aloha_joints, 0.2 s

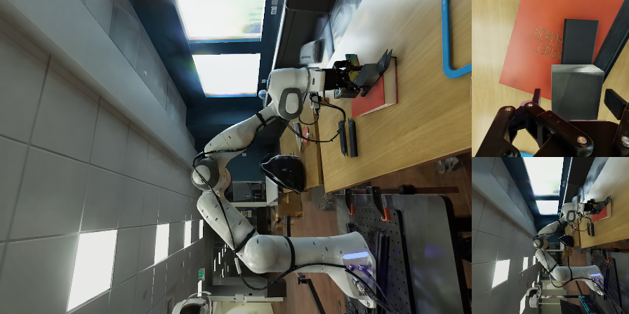R joints 19 45 -24 -110 32 149 49, 607 -64 86, 1 1 -100, 98 21 1, 86. Camera 193 -828 516, 18 98 4, 0 4 -100
[0.330, 0.790, -0.427, -1.923, 0.562, 2.598, 0.863, 0.97]

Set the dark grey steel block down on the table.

[0.333, 0.789, -0.430, -1.919, 0.559, 2.595, 0.867, 0.98]
